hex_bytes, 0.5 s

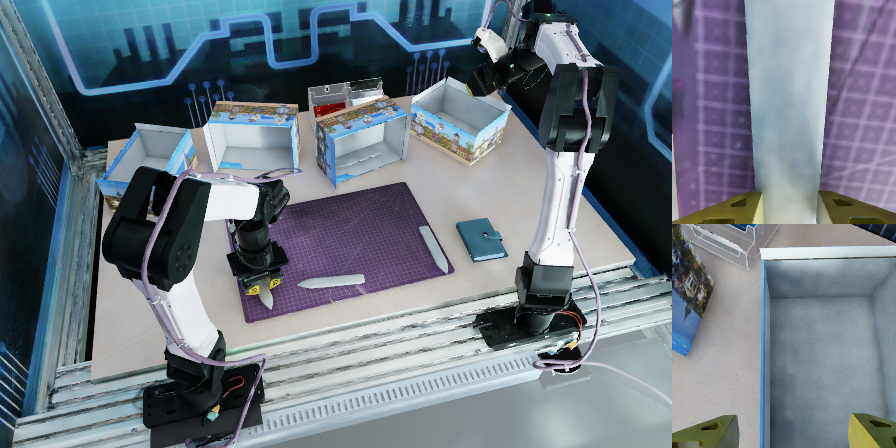R 318 654 1044, -47 74 47, 71 0 70, 43. L -150 834 612, -1 100 -1, 91 1 41, 22. Camera 856, 0 73 68, 100 1 0

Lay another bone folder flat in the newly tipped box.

80080080080080080086780B8037FC800800800D6F
